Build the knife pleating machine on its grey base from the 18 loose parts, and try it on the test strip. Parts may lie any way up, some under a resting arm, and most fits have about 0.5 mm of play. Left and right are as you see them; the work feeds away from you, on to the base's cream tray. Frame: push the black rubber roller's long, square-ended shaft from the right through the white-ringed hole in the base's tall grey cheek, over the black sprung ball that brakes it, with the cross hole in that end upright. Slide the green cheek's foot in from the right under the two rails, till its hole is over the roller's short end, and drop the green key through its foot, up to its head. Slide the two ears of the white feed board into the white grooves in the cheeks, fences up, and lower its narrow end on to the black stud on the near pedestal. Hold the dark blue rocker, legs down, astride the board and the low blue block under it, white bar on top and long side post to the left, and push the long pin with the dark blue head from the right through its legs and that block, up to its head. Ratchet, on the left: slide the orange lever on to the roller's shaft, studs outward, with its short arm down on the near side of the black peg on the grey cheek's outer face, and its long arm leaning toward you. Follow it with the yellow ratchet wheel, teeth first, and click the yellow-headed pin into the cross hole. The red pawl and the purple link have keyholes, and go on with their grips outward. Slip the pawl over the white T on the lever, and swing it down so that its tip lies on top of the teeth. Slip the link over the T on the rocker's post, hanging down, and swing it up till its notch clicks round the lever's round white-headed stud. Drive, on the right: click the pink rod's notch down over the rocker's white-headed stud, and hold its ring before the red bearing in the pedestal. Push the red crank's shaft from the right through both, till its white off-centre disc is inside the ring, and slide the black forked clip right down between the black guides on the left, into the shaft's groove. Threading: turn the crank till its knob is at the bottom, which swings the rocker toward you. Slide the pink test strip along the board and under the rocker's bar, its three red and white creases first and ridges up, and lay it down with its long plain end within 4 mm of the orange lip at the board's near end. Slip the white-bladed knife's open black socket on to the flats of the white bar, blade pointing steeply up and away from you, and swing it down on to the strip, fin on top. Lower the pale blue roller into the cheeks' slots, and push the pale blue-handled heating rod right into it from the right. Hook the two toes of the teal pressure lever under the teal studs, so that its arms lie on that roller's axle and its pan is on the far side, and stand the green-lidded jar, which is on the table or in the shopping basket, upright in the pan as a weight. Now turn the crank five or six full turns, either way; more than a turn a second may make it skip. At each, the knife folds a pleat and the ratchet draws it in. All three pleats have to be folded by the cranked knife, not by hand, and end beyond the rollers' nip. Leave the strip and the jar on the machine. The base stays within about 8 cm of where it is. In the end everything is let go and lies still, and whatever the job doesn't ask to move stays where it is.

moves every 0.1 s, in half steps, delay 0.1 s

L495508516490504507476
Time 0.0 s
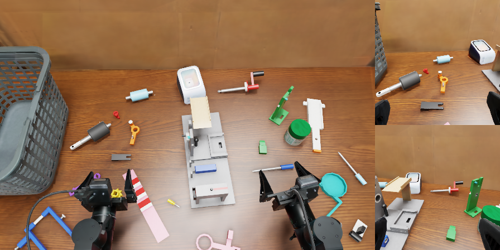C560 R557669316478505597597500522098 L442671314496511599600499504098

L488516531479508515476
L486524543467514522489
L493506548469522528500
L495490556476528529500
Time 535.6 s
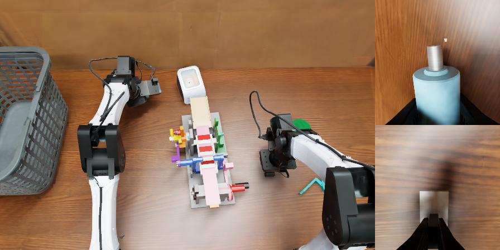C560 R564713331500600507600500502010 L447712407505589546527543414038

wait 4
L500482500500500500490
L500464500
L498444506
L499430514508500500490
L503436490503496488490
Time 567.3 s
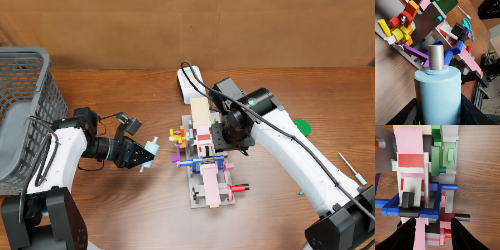C560 R525670331490598515599508511037 L468672327583555508548435441038

R589544481506488496500
R589546481506488496500
R589548479506488496500
R587548477504486496500
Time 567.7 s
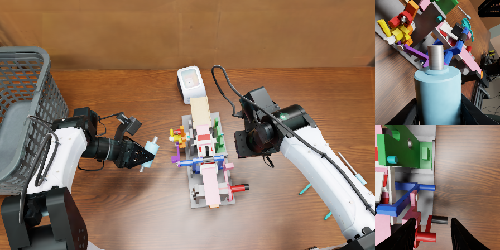C560 R540673330490597523599507513037 L468672327583555508548435441038

R583548476504484496500
R581548478504484498500
R579550476504484498500
R579550476502484500500
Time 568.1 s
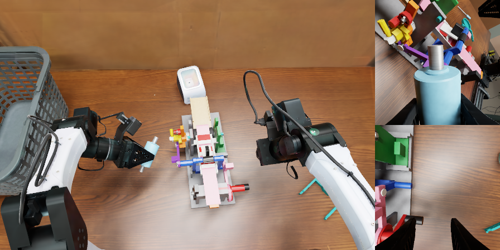C560 R555676328490595530599505516037 L468672327583555508548435441038

R577550474502482500500
R575550474504482502500
R571550474504480502500
R569548474504480502500
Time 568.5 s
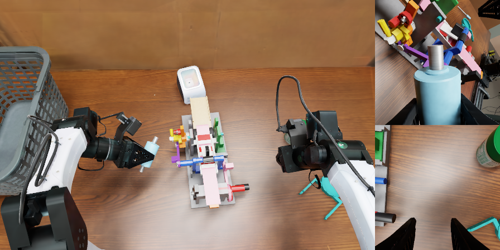C560 R570680326490593535598504518037 L468672327583555508548435441038

R569550474504480504500
R567550474506480504500
R565548474506478506500
R563548477506478506500
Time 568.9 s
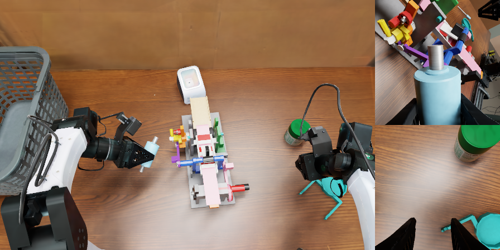C560 R584684323489591540598502521037 L468672327583555508548435441038

R561550479506478508500
R559558477504478508500
R559558477507478510500
R559556479509478510500
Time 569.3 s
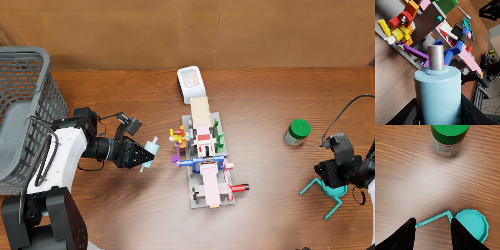C560 R599687321488588545597500525037 L468672327583555508548435441038

R559554481509478510500
R559548485511480509500
R566536492514480507500
R572530496518482505500
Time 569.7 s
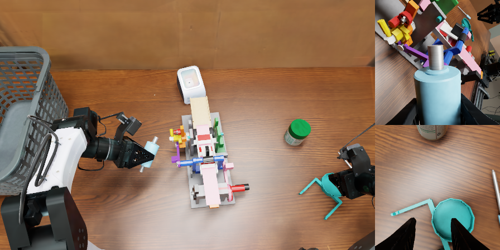C560 R611694317483586547595503530037 L468672327583555508548435441038

R572532496518482505500
R568534494516482507500
R568536492516482507500
R568536492518484507500
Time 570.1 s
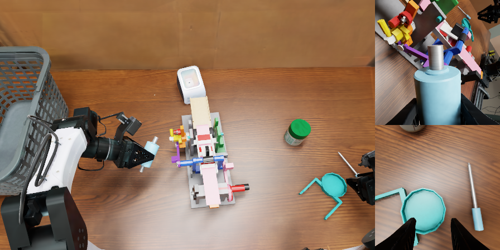C560 R625697315480583553594501535037 L468672327583555508548435441038

R564536493516486507500
R540530496514488507500
R530528498512488507500
R526528499510490507500
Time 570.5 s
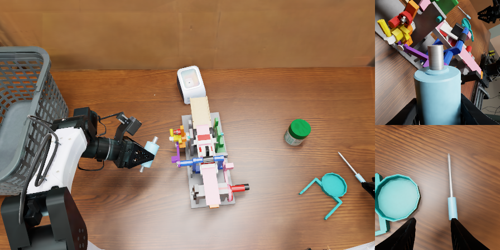C560 R636699314477579556592499539037 L468672327583555508548435441038

R530530498510492507500
R522532495509494510500
R516530497509496510500
R512528497507496510500
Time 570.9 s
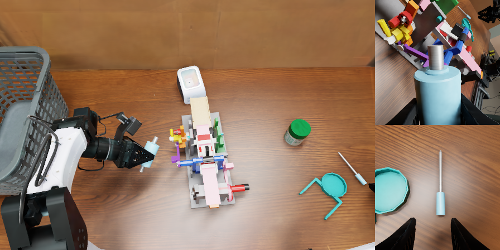C560 R642700314476577559591497541037 L468672327583555508548435441038

R508528498507496510500
R508530498505496510500
R508530498505498512500
R508530498505498512500
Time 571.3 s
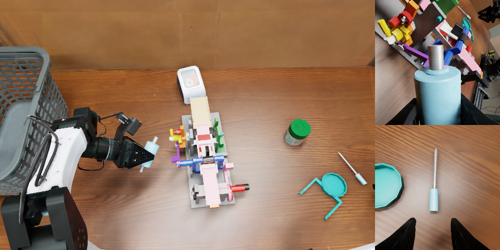C560 R644700313475577559590496543037 L468672327583555508548435441038

R502528498505500510500
R496528498505500510500
R492528498503500512500
R490528499503500512500
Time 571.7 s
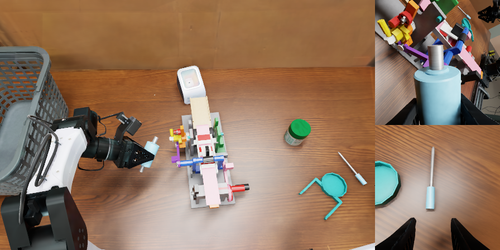C560 R646701313475576560590495543037 L468672327583555508548435441038

R492528498503500512500
R492528498503500512500
R494524498500500508500
R496512500
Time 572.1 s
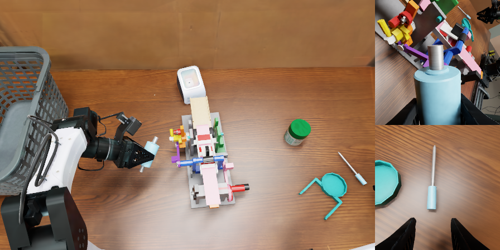C560 R645704313472575560590499543037 L468672327583555508548435441038

R496504500
R496504500
R496504500
R496504498
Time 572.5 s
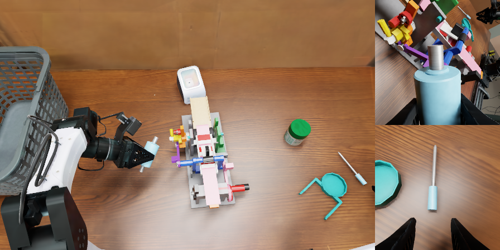C560 R645704313472574561590499543037 L468672327583555508548435441038

R496504498
R496504498
R496504498
R496504498
R496504498
R496504498
R496502498
R496502498
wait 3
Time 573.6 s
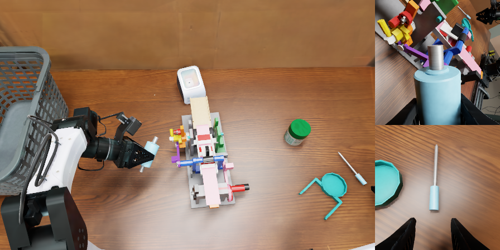C560 R644704313472574561590500543037 L468672327583555508548435441038

hold
R493516516
R486530529500502502500
R482532529
R476532531498502506500
R482526529498504506500
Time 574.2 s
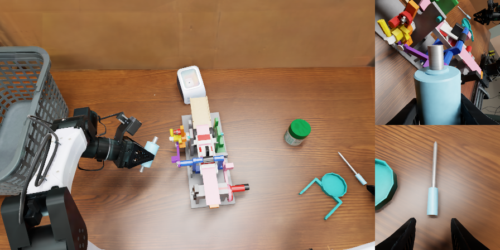C560 R643709316473574561590498543038 L468672327583555508548435441038

R483522527498504506500
R487516521498504506500
R489514519498502506500
R491512519
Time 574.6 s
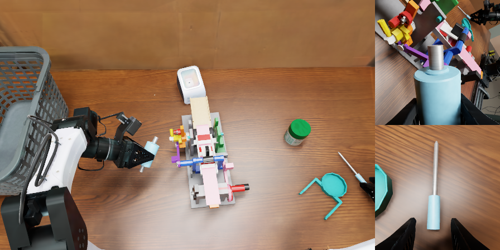C560 R641712318473574561591499542038 L468672327583555508548435441038

R489512521
R489512521
R489514521
R491510517
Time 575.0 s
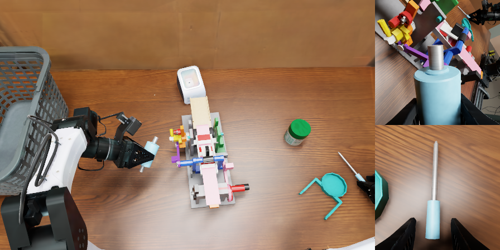C560 R641714320473574561591499542038 L468672327583555508548435441038

R491506513
R495502510
R494502508
R494500508
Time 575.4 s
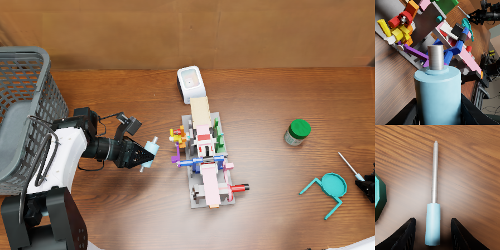C560 R640715321472574561591500542038 L468672327583555508548435441038

R494500508
R494502508
R496502504
hold
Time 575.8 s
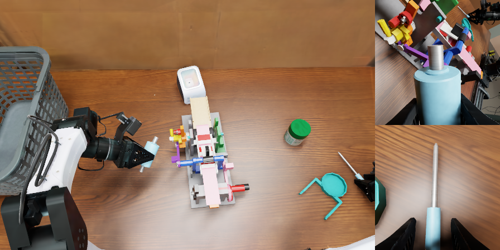C560 R640715322472574561591500542038 L468672327583555508548435441038

hold
hold
R500502500500500500472
R500502500500500500472
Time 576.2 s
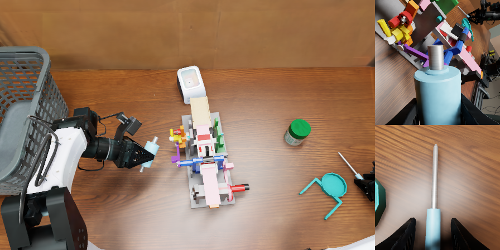C560 R640715322472574561591500542024 L468672327583555508548435441038

R500502498500500500486
hold
hold
hold
R500500498500500500506
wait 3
R500484500500500498490
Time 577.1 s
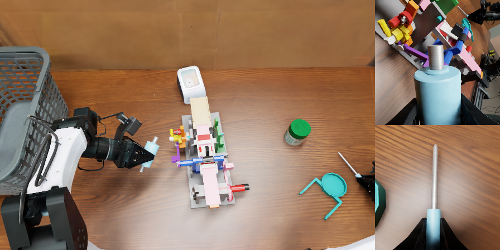C560 R640715322472574561591500542014 L468672327583555508548435441038

R500466498
R502448500
R506432502
R502420530511490483490
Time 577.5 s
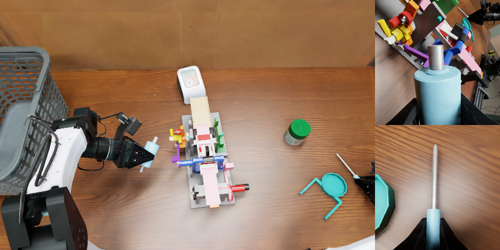C560 R636714320467574559591507541013 L468672327583555508548435441038

R495412558522478471490
R495422558523478473490
R485422563527474473490
R479420565531472472490
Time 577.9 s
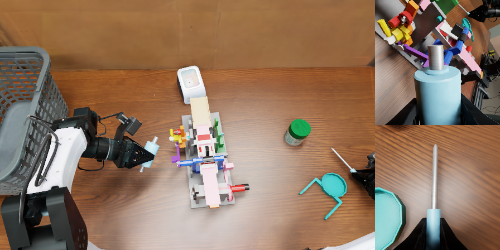C560 R633709326466573559587500550013 L468672327583555508548435441038

R483424559529476474490
R471420560531472476490
R463422560533470476490
R469428552531474478490
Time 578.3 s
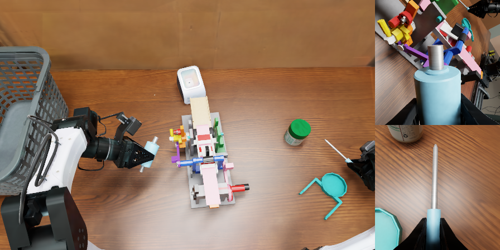C560 R628704334465571561579487560013 L468672327583555508548435441038

R459424552531472478490
R453424553533470478490
R460430544529474482490
R452428545533472482490
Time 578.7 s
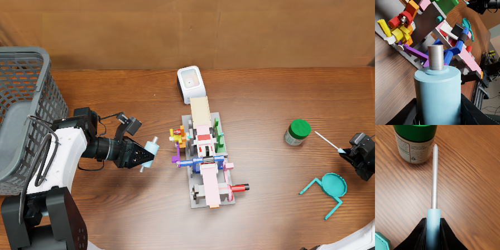C560 R620699341461567563568476569013 L468672327583555508548435441038

R446428547535470480490
R454432541531474482490
R442430541533470484490
R438432541535468484490
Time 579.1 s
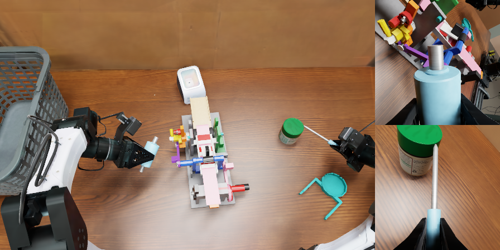C560 R613695347457563564558465574013 L468672327583555508548435441038

R448436533531474486490
R442436533533472484490
R436436533537470484490
R447440527531474486490
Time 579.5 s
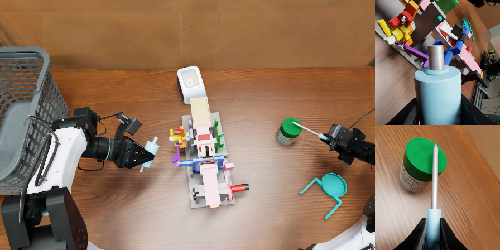C560 R604693352451558565544453576013 L468672327583555508548435441038

R439440525533472488490
R433440528537470486490
R443444521531474488490
R435444518534472490490
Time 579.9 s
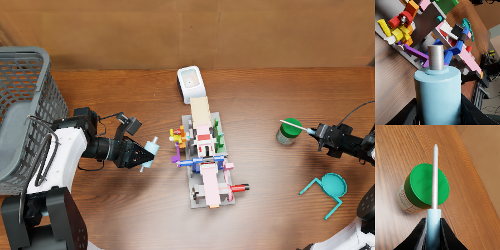C560 R593691355444554563531443576013 L468672327583555508548435441038

R431444520537470488490
R443446515532474490490
R435446512534472490490
R431446512538470490490
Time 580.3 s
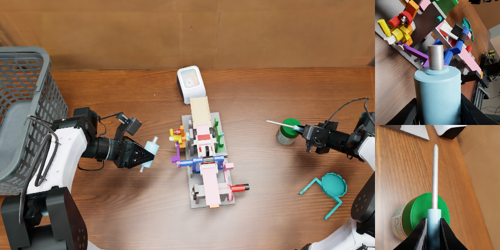C560 R585689357439549562520434572013 L468672327583555508548435441038

R442448509532476492490
R440448505532474492490
R444448503534476492490
R440448503534474492490
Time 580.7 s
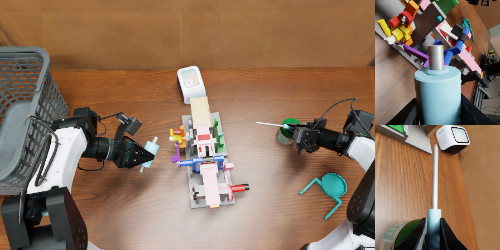C560 R575688358433545559509426566013 L468672327583555508548435441038

R456450502526480495490
R466452502526484497490
R468452502526486497490
R466452498524484497490
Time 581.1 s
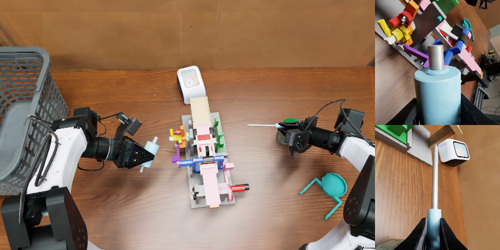C560 R569688358429542557503421561013 L468672327583555508548435441038

R468452498522486497490
R472452500522486497490
R474452501522488497490
R476454501522488497490
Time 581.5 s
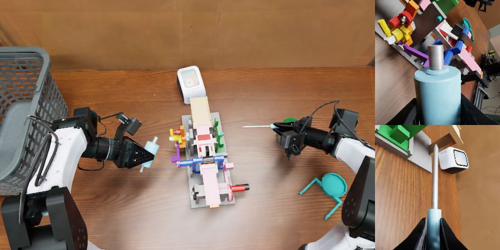C560 R565687358426540555499419558013 L468672327583555508548435441038

R476454499522488497490
R480454499518488497490
R486456501516490497490
R492456502514492497490
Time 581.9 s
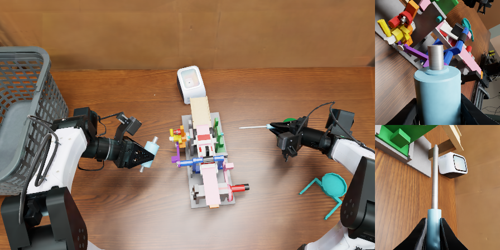C560 R563687358425538554498417556013 L468672327583555508548435441038

R494456502514494497490
R494456502514494497490
R494456502514494497490
R494462502512494497490
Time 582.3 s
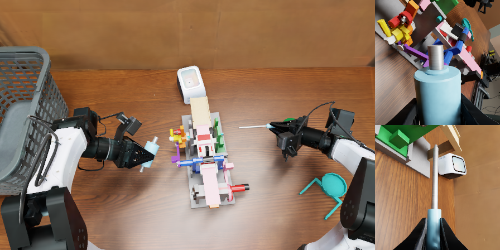C560 R562684358425537555497415553013 L468672327583555508548435441038

R496476502508494500490
R500488502
R502492504
R502494504
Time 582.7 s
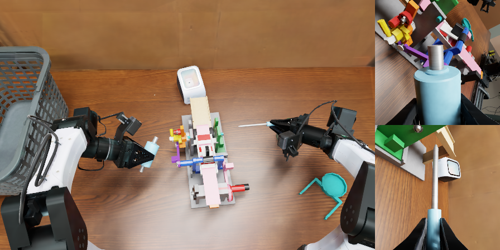C560 R562682358424535554496414551013 L468672327583555508548435441038

R502494504
R504494504
R502496504
R502496502
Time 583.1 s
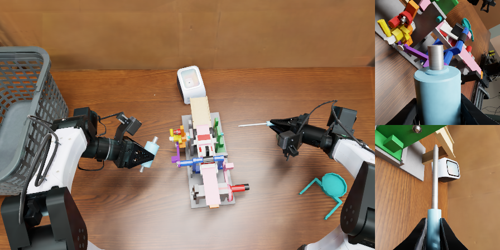C560 R562681358424535555496414550013 L468672327583555508548435441038

hold
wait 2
R500498500500500500490 L509494514505510512490
L520486529509522524490
L526480543514528533490
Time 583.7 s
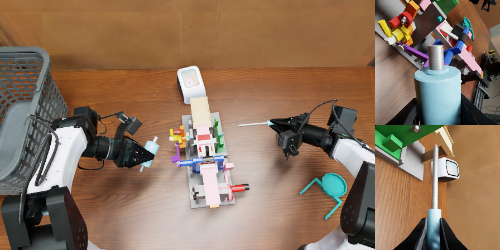C560 R562681358424535555496413550013 L469671329582557505548437439038

L528482545518530537490
L526486543518530539490
L526488541518530539490
L528492539520528541490
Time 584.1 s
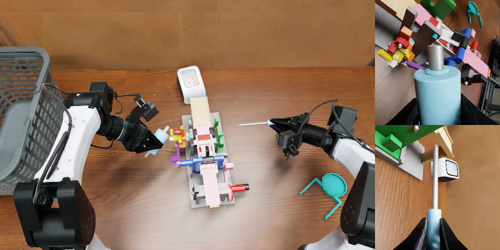C560 R562681358424535555496413550013 L476666336571570498546451426038

L528494537520528541490
L530496534522528541490
L532498536524528541490
L534504534524528541490
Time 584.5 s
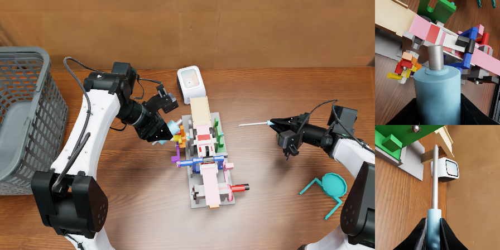C560 R562681358424535555496413550013 L483664341557582497541468415038

L536506534526526539490
L536508534528526539490
L538510534528524539490
L542510536530524538490
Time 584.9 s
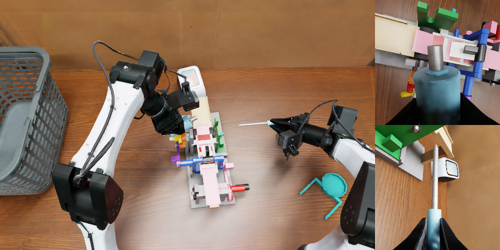C560 R562681358424535555496413550013 L492663346543590501531486406038

L546512538532524538490
L548512535534522538490
L544510534534520536490
L530506528528514529490
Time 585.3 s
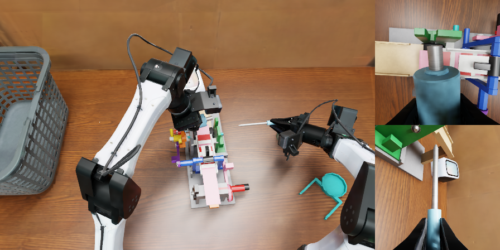C560 R562681358424535555496413550013 L503665349529595509518503402038

L519510527525510523490
L515514527521508521490
L515518521519506519490
L509518516513504515490
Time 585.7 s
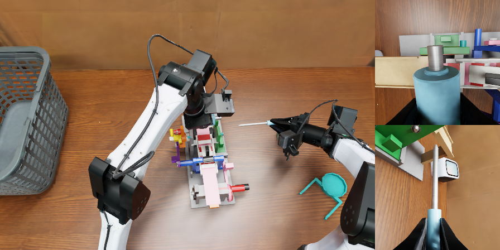C560 R562681358424535555496413550013 L507666351523596516511514402038

L499518512509502512490
L490524509505500512490
L490528507503500510490
L490526505503500510490
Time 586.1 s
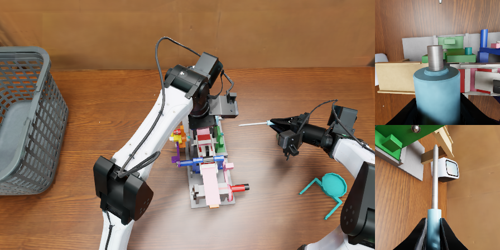C560 R562681358424535555496413550013 L509668352522596519510517402038

L490526503503500510490
L490524503504500508490
L490516503504500508490
L490504501504500508490
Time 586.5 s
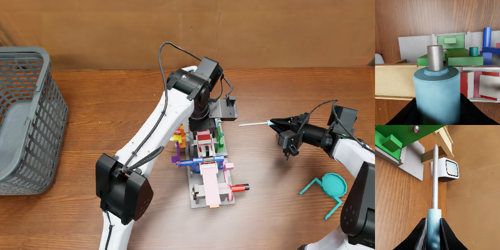C560 R562681358424535555496413550013 L508674353520596517510516402038

L492492502506500506490
L494492502506500506490
L494492502506500504490
L494492502506500504490
L494492500506500504490
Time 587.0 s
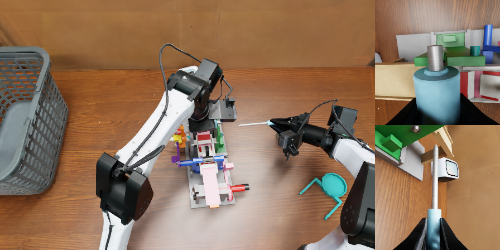C560 R562681358424535555496413550013 L508674353519596518510516402038

L494490498
L496488498
L498484500
L500488500
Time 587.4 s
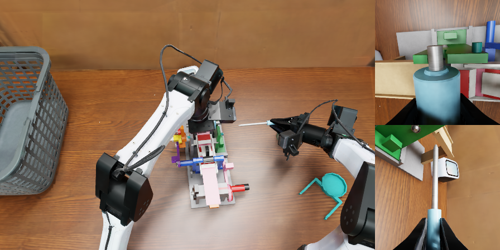C560 R562681358424535555496413550013 L507673353518596520509518402038

L500496500
L502500500
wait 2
L500506498498500502490
L500512498498500504490
L500514498
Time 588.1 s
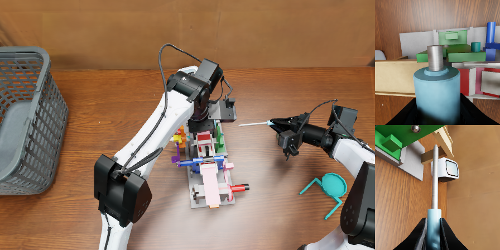C560 R562681358424535555496413550013 L508673353518596521509519402038

L500520498
L500522500
L498522500
L498522500
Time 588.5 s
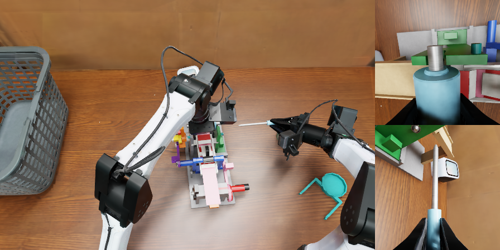C560 R562681358424535555496413550013 L508675353517596520509519402038

L498516498
L498506498
hold
hold
